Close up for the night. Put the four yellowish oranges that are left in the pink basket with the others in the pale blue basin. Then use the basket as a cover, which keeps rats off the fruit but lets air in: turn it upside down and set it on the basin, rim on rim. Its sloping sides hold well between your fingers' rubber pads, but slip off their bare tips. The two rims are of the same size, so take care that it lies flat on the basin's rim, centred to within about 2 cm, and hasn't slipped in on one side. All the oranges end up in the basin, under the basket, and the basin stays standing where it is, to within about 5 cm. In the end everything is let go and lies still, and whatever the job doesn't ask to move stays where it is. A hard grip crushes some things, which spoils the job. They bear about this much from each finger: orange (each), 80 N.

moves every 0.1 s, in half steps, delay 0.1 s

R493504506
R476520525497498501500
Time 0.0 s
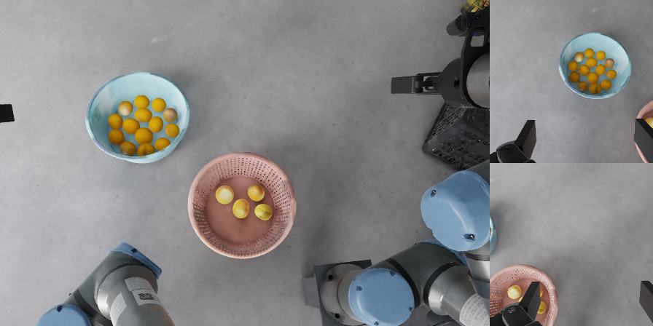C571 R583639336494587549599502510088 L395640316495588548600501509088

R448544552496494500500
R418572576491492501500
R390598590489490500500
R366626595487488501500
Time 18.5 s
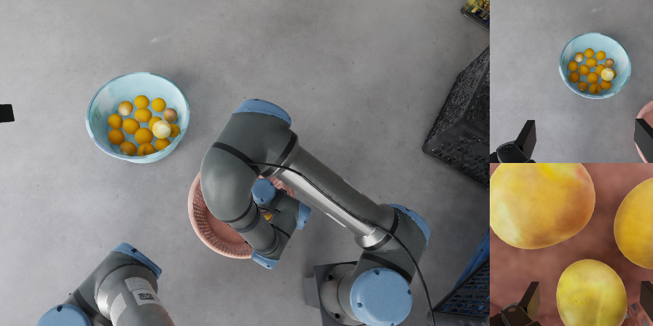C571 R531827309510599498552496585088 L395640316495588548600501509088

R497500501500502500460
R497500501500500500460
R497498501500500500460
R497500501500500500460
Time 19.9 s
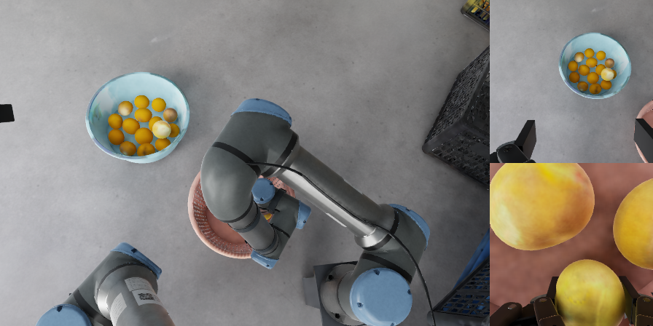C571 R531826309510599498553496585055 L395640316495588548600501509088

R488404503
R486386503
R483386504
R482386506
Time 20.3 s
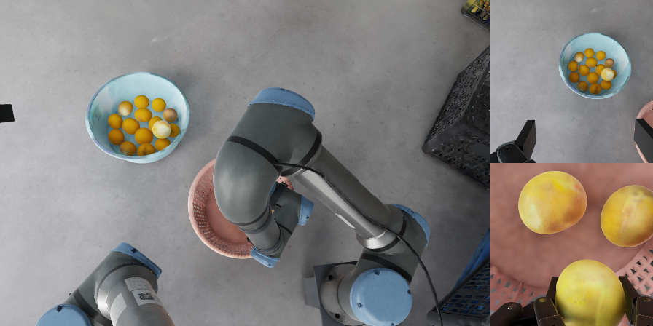C571 R529809310511599498553496585055 L395640316495588548600501509088

R476388510
R469390517
R463394521
R454398531
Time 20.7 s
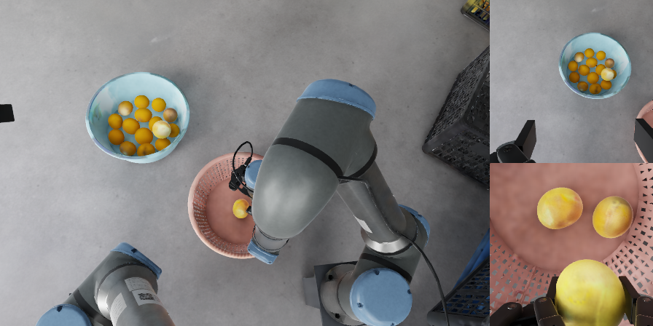C571 R525789312511599498553496585055 L395640316495588548600501509088

R450404535
R450420535
R459436530
R475464518
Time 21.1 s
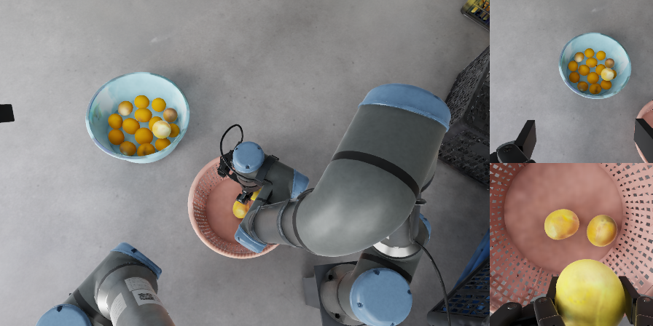C571 R517773317511599498553496585055 L395640316495588548600501509088

R489484511
hold
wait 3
R492500503
R477500512
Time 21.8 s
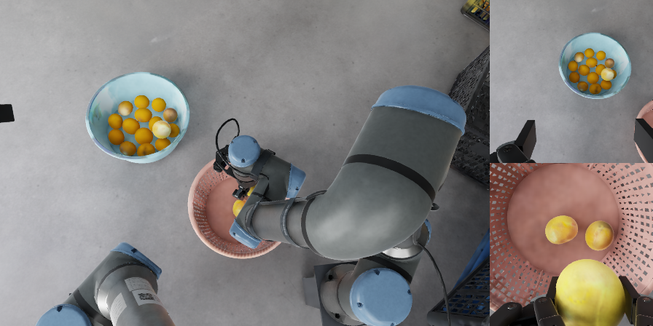C571 R515770319510599498553496585055 L395640316495588548600501509088

R452502525501500503490
R426504540
R406508553503498503490
R386510564503498503490
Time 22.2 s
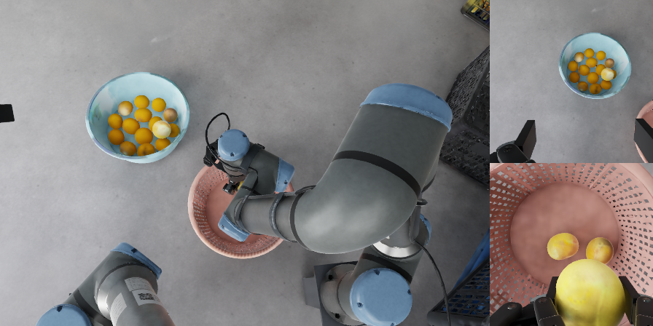C571 R505770325509600499553496585055 L395640316495588548600501509088

R372512572504498506490
R358512579502498505490
R350512582503498508490
R344514586503498508490
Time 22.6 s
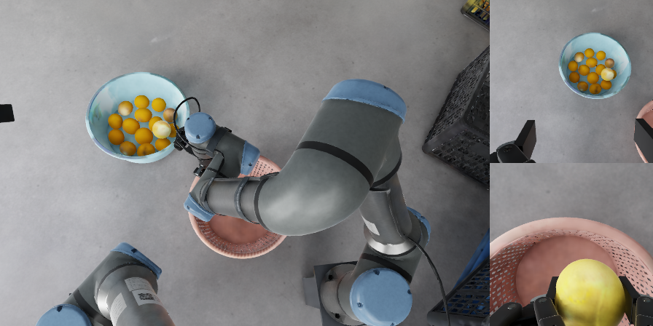C571 R481772339505600501552496585055 L395640316495588548600501509088

R342516585503498508490
R343516583504498506490
R346516580504498506490
R354516577503500508490
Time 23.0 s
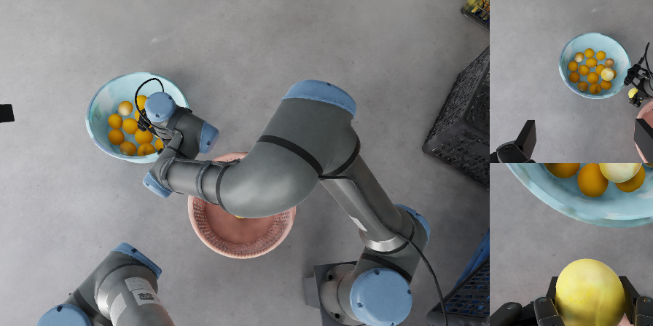C571 R452774355500600504551497586055 L395640316495588548600501509088

R363516572503498508490
R372516565503498508490
R384516559504498506490
R396516551504500506490
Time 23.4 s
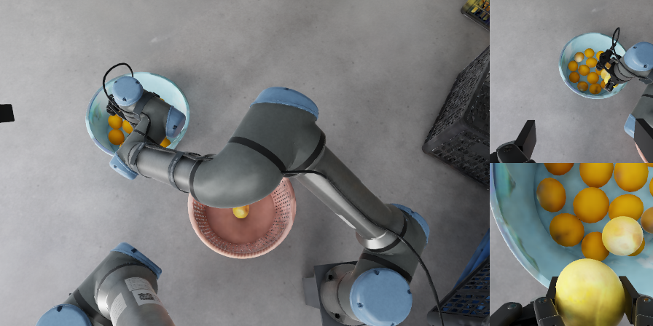C571 R426776368495600506550497586055 L395640316495588548600501509088

R410514542502498505490
R423512537502498505490
R437510530
R451510523503500503490
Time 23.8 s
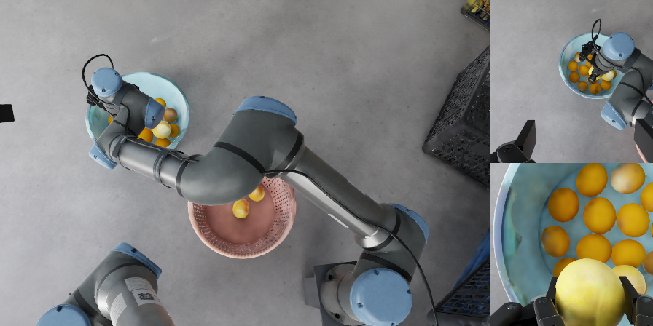C571 R410778377491599508550498587055 L395640316495588548600501509088

R466508514
R480506507
R490504502
R498504499
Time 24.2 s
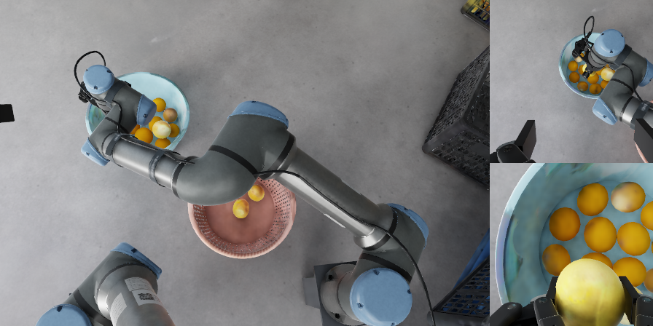C571 R404779379489599509550497587055 L395640316495588548600501509088

hold
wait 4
R492540503
R479628515
R474706520
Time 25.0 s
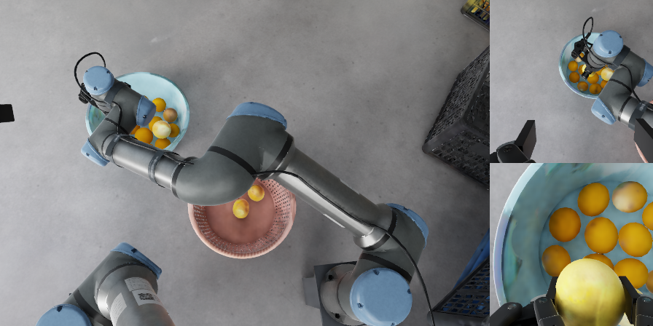C571 R403784380490599509550497587055 L395640316495588548600501509088

R485694515
R499604508
R500528504
hold
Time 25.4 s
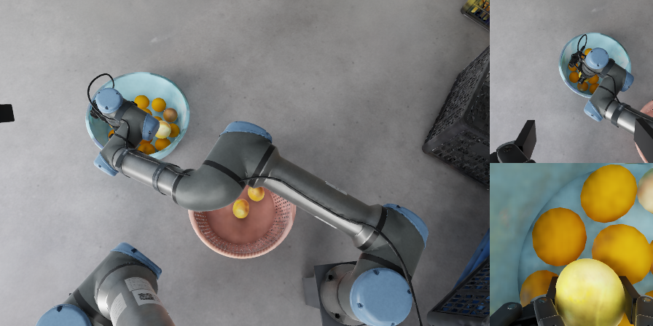C571 R401812382490599509550497587055 L395640316495588548600501509088

hold
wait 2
R499496502499500502534
R502496501499500502534
R502496501500500500534
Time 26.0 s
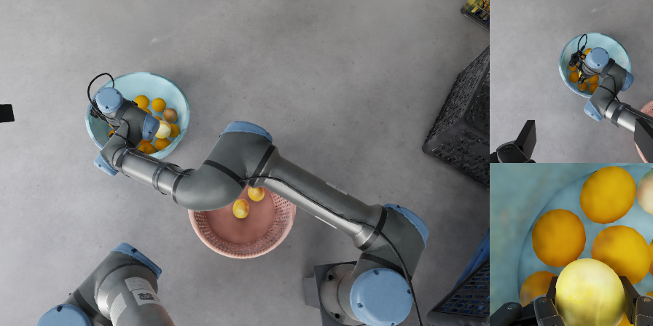C571 R400812382490599509550498587055 L395640316495588548600501509088

R500490500500500500525
R498476499500500500513
R502464496
R504426495
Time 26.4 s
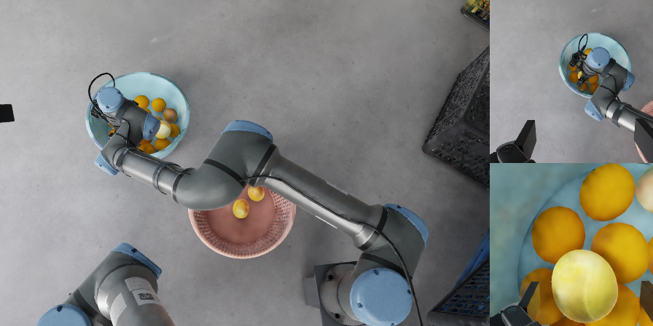C571 R401810382490599508550498587088 L395640316495588548600501509088

R508396492
R513376490
R517378486
R526382480
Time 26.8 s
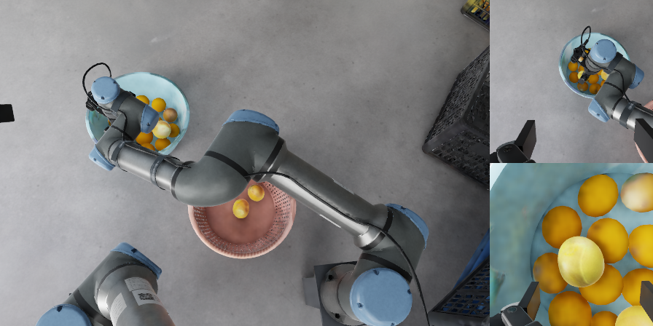C571 R403793380490599508550498587088 L395640316495588548600501509088

R532384475
R541390470
R547394466
R546414468
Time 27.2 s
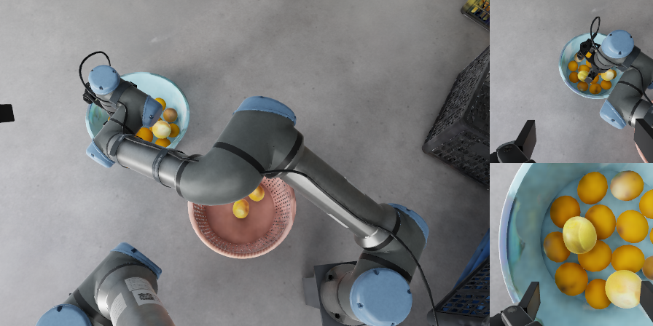C571 R410774376490599508550498587088 L395640316495588548600501509088

R540428472
R522460483
R508480492
R498496499
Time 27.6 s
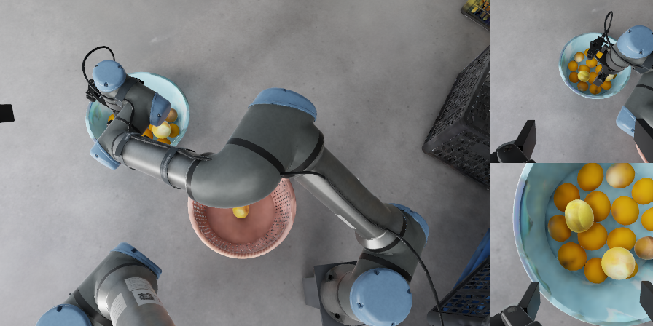C571 R417763372489599508550498587088 L395640316495588548600501509088

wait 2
R503502497
R516512487500508500500
R534528475497518501500
R554542460496530500500
R572552448494536499500
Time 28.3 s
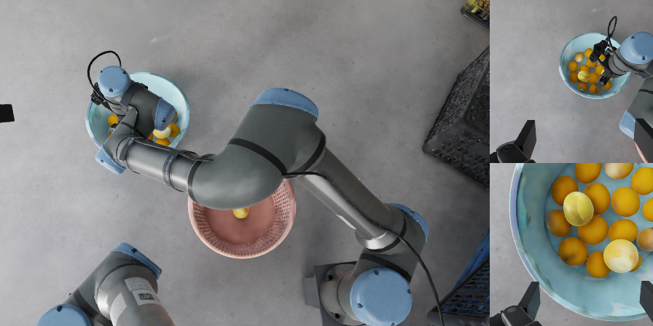C571 R421767369490599508556499583088 L395640316495588548600501509088

R591558434494544499500
R609562422492550499500
R626562412492554499500
R640558405492556499500
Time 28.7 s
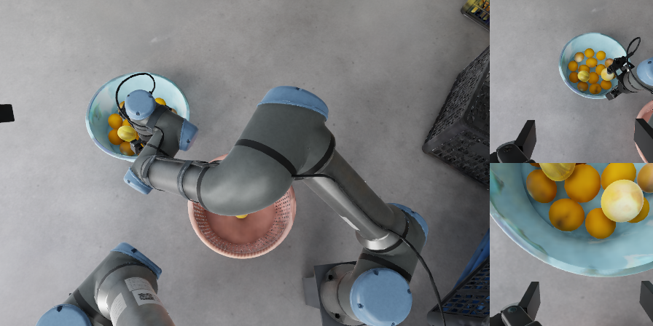C571 R438778356493600506577502564088 L395640316495588548600501509088

R653550400492558499500
R661540397492560499500
R664530396493560497500
R663520398494558498500
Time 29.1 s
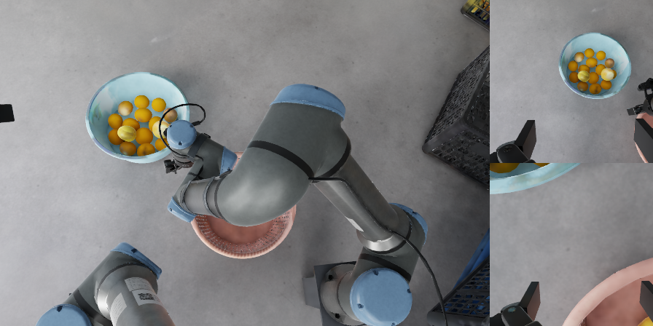C571 R467787338496600503595503531088 L395640316495588548600501509088

R656510403495554496500
R646500412497548497500
R628494424497542497500
R609490438498536499500
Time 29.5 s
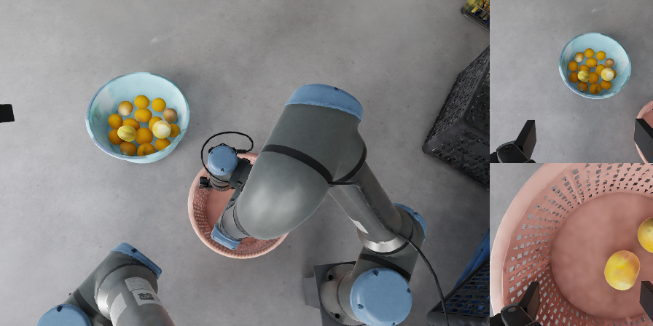C571 R496789320499600501600501497088 L395640316495588548600501509088

R580490454498526499500
R549492471498516499500
R518496488498506499500
R503498497
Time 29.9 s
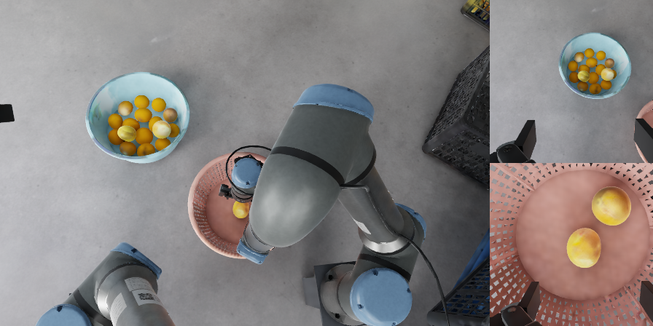C571 R509788312500600500598500482088 L395640316495588548600501509088

hold
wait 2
R497516501
R493556506
R493606506
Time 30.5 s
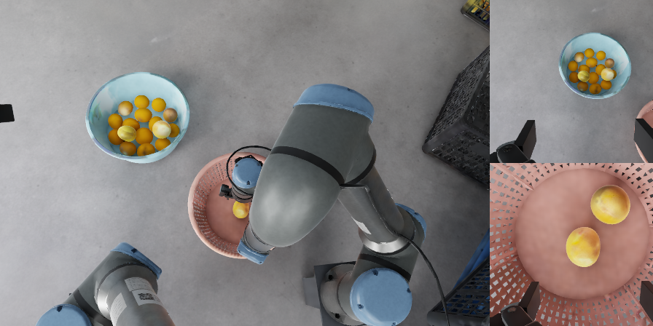C571 R509789312500600500598500482088 L395640316495588548600501509088

R498640504
R510638498
R513602495
R510550496
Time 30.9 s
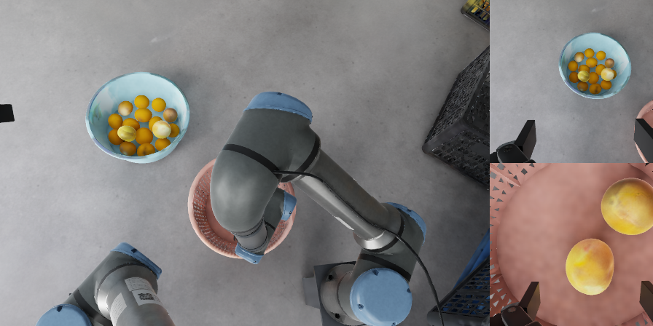C571 R509811313500600500598500482088 L395640316495588548600501509088

R503514497
hold
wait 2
R500526500
R500572500
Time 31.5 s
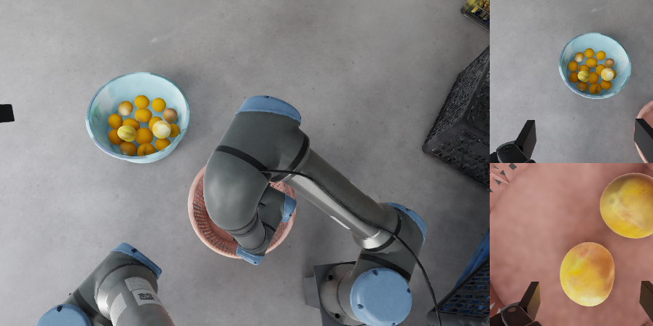C571 R510816313500600500598500482088 L395640316495588548600501509088

R501592498
R503560497
R503518499
hold
